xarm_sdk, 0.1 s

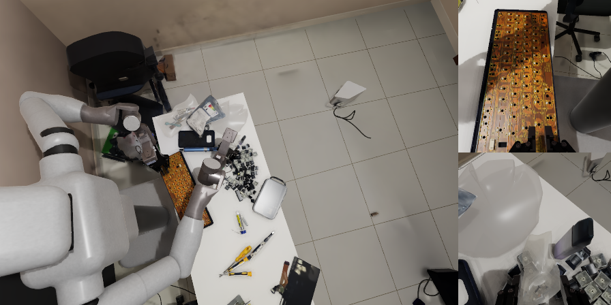R 501 183 35, 45 46 -77, 71 -71 0, 48. L 195 150 59, 12 -75 -65, -99 -15 0, 11. Camera 409 -80 1132, 7 21 -97, 96 -29 1
right.set_servo_cartesian([501.0, 182.9, 35.4, -179.9, -40.1, 45.0])
right.set_gripper_position(579)
left.set_servo_cartesian([195.4, 150.3, 58.6, 179.6, -49.6, -80.8])
left.set_gripper_position(133)

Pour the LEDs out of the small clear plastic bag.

right.set_servo_cartesian([502.3, 183.5, 37.3, -180.3, -40.3, 45.3])
right.set_gripper_position(541)
left.set_servo_cartesian([195.4, 150.1, 58.4, 179.6, -49.6, -80.8])
